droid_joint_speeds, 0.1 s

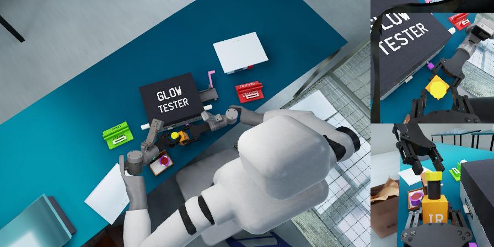R joints 24 20 -72 -60 39 -27 39, 308 125 90, 6 100 -7, 99 -7 -12, 46. L joints 21 50 -1 -116 -36 45 -44, 312 172 156, 27 -71 -65, -72 -60 36, 52. Camera 64 237 1263, 24 -12 -96, -43 -90 1

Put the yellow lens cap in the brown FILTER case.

[0.00, 0.00, 0.00, 0.00, 0.00, 0.00, 0.00, 0.58, -0.02, -0.02, 0.04, 0.02, 0.02, 0.00, 0.01, 0.28]
